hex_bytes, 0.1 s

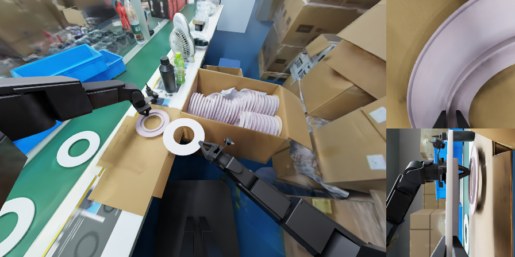R 37 461 188, -76 0 65, 0 100 0, 4. L -276 514 395, -1 100 1, 66 1 -75, 7. Base. Camera 543, 0 87 50, 100 0 0

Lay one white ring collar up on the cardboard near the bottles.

7FE8087FB800800800FFF8018078047FB7FF80DFFF800800800
